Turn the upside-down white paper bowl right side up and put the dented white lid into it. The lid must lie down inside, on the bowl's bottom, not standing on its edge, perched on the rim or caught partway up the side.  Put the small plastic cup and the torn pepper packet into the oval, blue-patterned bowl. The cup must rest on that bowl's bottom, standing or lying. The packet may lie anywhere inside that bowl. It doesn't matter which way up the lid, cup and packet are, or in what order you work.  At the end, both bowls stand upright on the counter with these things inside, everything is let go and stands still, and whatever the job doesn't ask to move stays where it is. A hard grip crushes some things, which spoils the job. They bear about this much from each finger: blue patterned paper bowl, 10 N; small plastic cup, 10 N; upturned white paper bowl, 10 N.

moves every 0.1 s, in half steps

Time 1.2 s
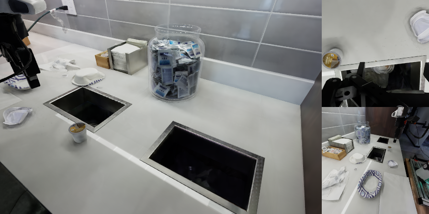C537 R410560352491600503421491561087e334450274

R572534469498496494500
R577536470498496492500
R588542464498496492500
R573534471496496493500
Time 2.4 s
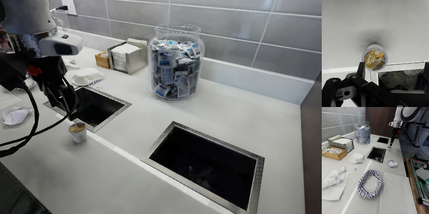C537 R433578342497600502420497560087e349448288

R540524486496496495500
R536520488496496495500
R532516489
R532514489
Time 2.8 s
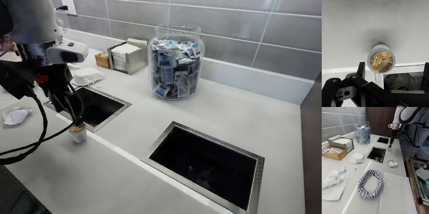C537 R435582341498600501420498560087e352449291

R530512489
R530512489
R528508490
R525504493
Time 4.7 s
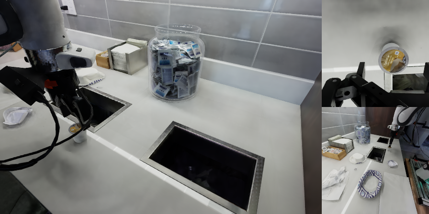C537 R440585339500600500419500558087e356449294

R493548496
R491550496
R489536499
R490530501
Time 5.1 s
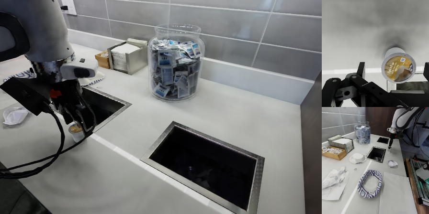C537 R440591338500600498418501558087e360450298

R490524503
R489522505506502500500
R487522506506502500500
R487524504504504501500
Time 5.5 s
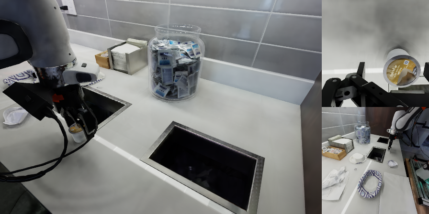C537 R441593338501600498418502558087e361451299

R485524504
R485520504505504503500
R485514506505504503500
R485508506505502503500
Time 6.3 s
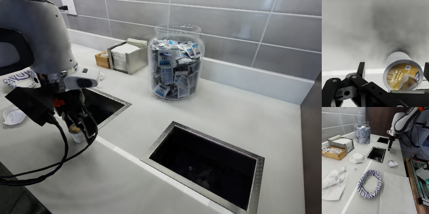C537 R440596338500600499419500558087e363452301

R489502505
R492500502
R494498502
hold
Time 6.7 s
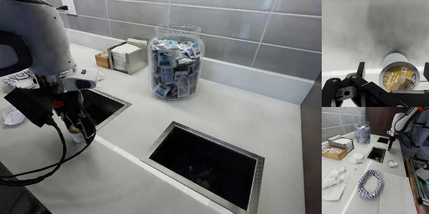C537 R439597339500600500419500559087e363452301

hold
R500496500
R500496500
R500496500
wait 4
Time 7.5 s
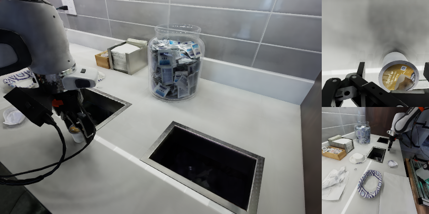C537 R439596339500600501419500559087e362452301

hold
hold
R499500498500500500461
R499500498500500500461
R499500498500500500463
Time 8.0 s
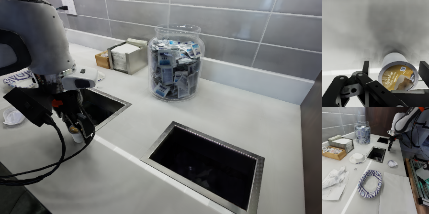C537 R439596339500600501419499559071e362451301

R500500500500500500473
R502500499500500500482
R502500499500500500492
hold
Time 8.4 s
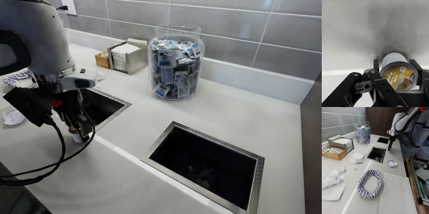C537 R439596339500600501419499558049e362451300

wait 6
R500490500
R500480500
R500460500
R498444499
R492422500
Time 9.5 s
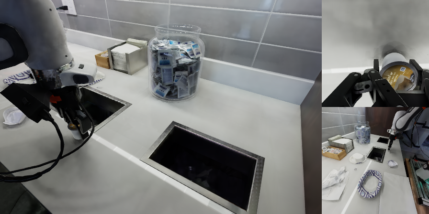C537 R439592340500600502419498558049e359451298

R488406503
R469396515
R450394529
R431414541495504497500
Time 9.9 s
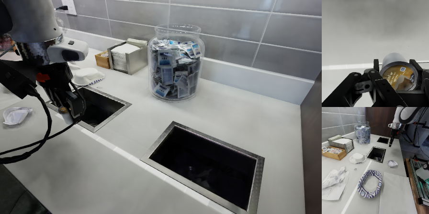C537 R434579343499600503418497558049e351449290

R420438546495504497500
R413460546493504498500
R433480528493502498500
R435490527493502498500
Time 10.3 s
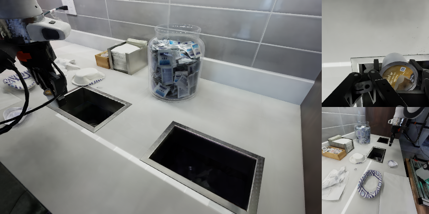C537 R423572351499600504418497557049e343448284

R434496530493504498500
R423498537493504498500
R436498531493504498500
R433496534495504497500
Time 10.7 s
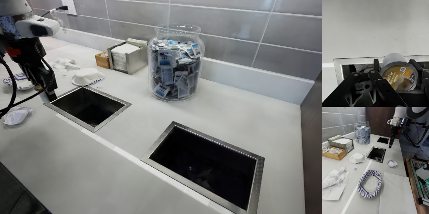C537 R414573357499600503418498557049e341448283

R429496535495506497500
R420496542496506499500
R433496534496506499500
R431496536
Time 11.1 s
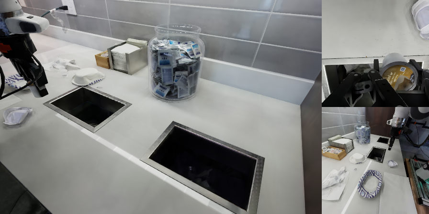C537 R404572363500600502418499557049e338449282

R428498539498506499500
R420498548
R434498538
R433498542
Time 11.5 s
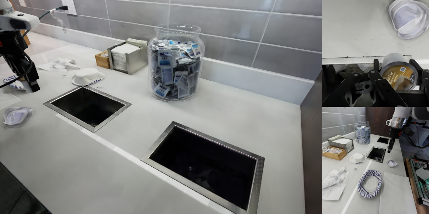C537 R394572370500600502418499557049e337449282

R432498545
R424498553
R438498545
R440498551
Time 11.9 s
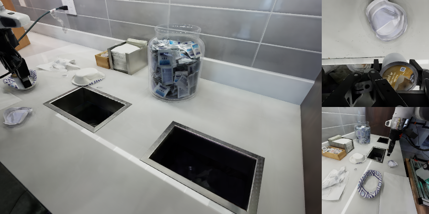C537 R384572376500600502418499557049e336449282

R440498559
R433498571
R445500564
R445504570
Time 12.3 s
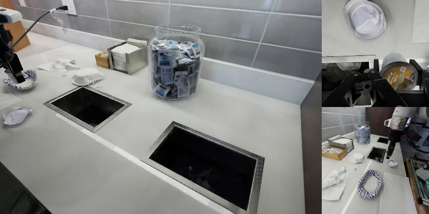C537 R375571382501600502418500557049e336448284

R444506574496506501500
R436506583497506503500
R448506571497504503500
R447508576497504503500
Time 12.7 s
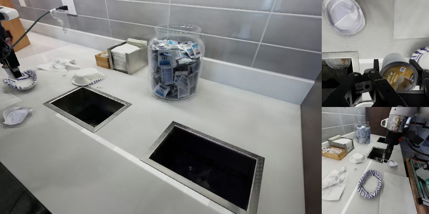C537 R368571391501600502418499557049e338448289

R446508580496506501500
R438508589496506501500
R447508576496504501500
R448512580496504501500
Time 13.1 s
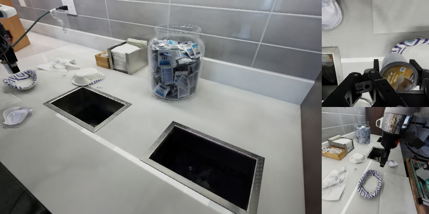C537 R360571400500600503418498557049e339448296

R449514581494504500500
R448516586496504499500
R455516575493504498500
R463524565493504498500
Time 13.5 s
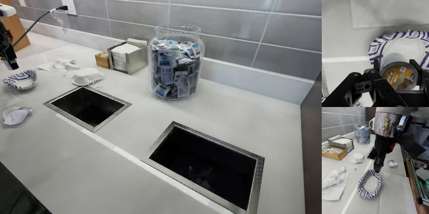C537 R352572409499600503418497557049e342449303

R470528556493504498500
R475530549495504497500
R477528544495504497500
R481526541497504497500
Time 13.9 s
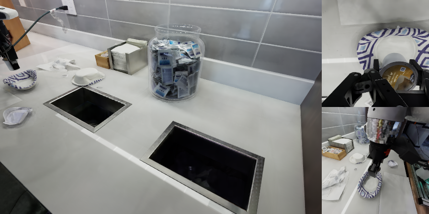C537 R349574414499600502418498558049e344451309

R484522538
R485520535
R485520534
R485520534
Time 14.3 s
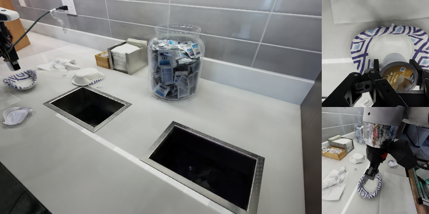C537 R347576416499600501418498558049e344451312

R485520534
R489518528
R493514525
R493512521
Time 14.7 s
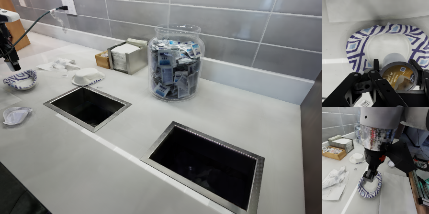C537 R346577418498600501418498558049e345452314

R495510520
R495510518
R495510518
R494510516
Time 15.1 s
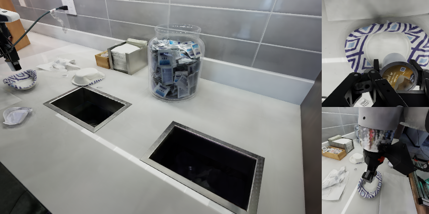C537 R346578419500600501419499558049e345452315

R497508511
R500506506
hold
hold
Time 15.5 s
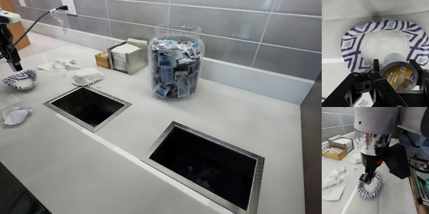C537 R345579421500600501419500559049e346453317

R501496498
R501496498
R501496496
R501496496
R501496496
R501498496
R501498496
R501498496
R501498496
R501498496
R501498496
R501500496
R501500496
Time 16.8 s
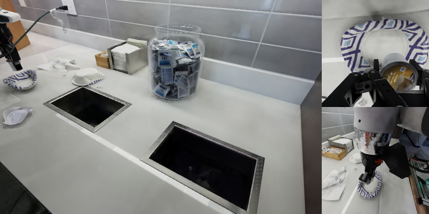C537 R346578421500600501419499559049e346453317

R500502494
R500502494
R501500496
hold
hold
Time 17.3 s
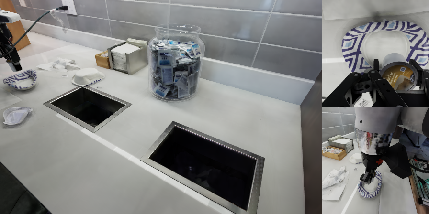C537 R346578420500600501419500559049e346453317

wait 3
R503512497
R509522493
R512540490
R513552494
R512548499
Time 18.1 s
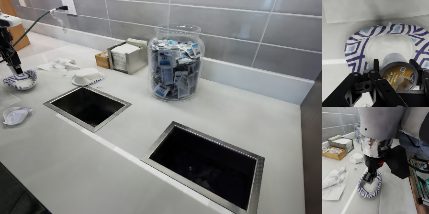C537 R347582418500600501420500559049e346453317

R507550504
R505548509
R503546512
R501536512
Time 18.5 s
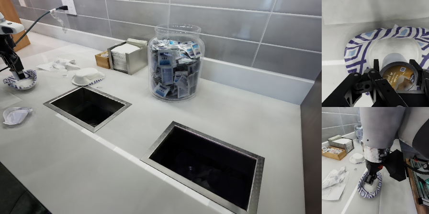C537 R347587417500600501419500559049e347454319

R501534512
R501530512
R501532512
R501530512
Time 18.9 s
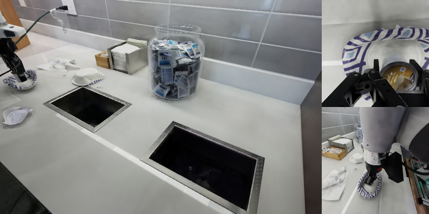C537 R347590417500600501419500558049e348455321

R501532512
R501532512
R501528512
R499522511
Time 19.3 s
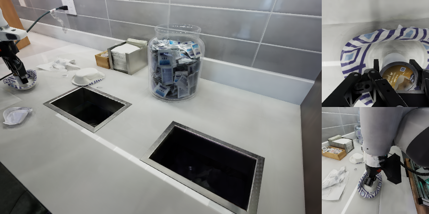C537 R347593417500600500419500558049e349456323

R499518511
R499514511500502500517
R499512511500502500517
R499512511500502500515
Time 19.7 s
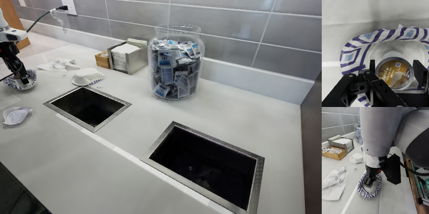C537 R347593417500600500419500559063e349456323

R499512511500500500506
R499510511
R499504511
R498500509
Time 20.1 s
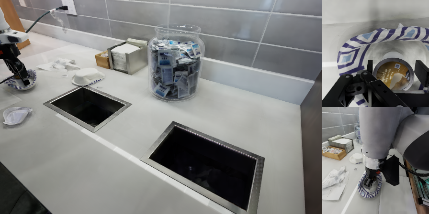C537 R347595418500600500419500559066e349457325

R500498508
R501496504
hold
hold
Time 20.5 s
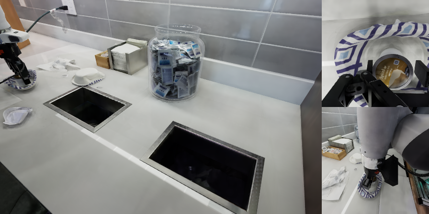C537 R347595419500600501419499559066e350457325

R501500496
R500500494
R500500494
R500500494
R501500496
R501500496
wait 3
R499484498
R499472498
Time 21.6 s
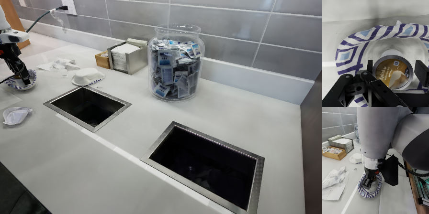C537 R347595419500600500419500559066e349457325

R500446500
R498422501
R507400509502490501500
R513388515501478502500
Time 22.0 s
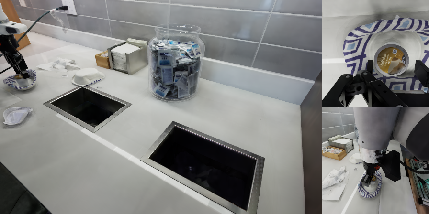C537 R349586420502600500418502557066e348455321

R533406528501468504476
R550432542502460506476
R551460541500464506479
R558484548500462506488
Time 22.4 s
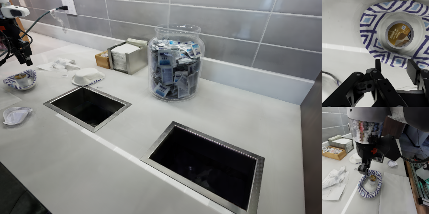C537 R357575424503600501409503542043e348454318

R558496558498460509500
R552502558498464509500
R558508564498462507500
R564512569500458506500
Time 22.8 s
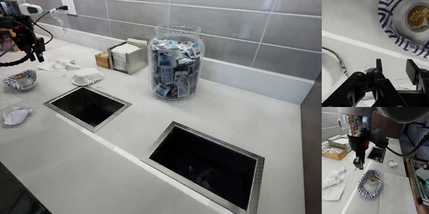C537 R365574430502600500403502525042e352456323

R556512563499462504500
R560522564499460504500
R557528561499460504500
R555530559499462504500
